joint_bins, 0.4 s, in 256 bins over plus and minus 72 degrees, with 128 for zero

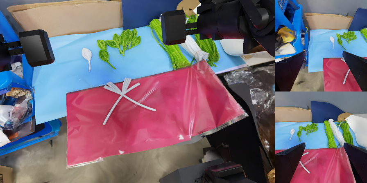R joints 0 69 74 -45 -1 0, 348 -198 305, 76 1 -65, 1 -100 0, 86. L joints 0 70 73 -45 0 -1, 351 203 296, 75 0 -66, 1 -100 1, 86. Camera 37 5 581, 49 -12 -86, -22 -98 1

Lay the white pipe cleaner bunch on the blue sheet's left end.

128 128 128 128 128 128 255 120 133 125 125 128 131 80
